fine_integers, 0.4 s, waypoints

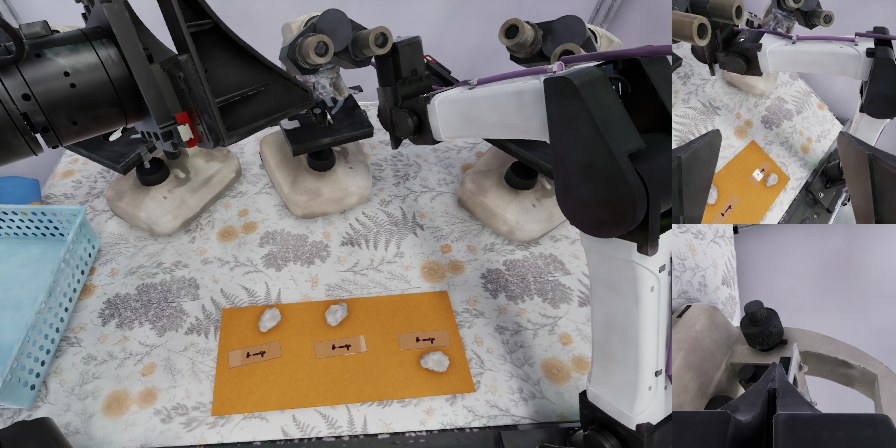R 515 -264 181, 68 -71 -18, -5 -29 96, 0. L 217 42 398, 59 -80 -10, -67 -56 49, 87. Camera -47 -2 571, 61 -2 -79, -5 -100 -1
51512,-26384,18144,17453,4687,7164,0,21677,4158,39769,17978,-3854,12460,8728

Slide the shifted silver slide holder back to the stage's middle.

49738,-27410,18205,17362,3631,6356,0,21680,4159,39797,17970,-3856,12469,8740
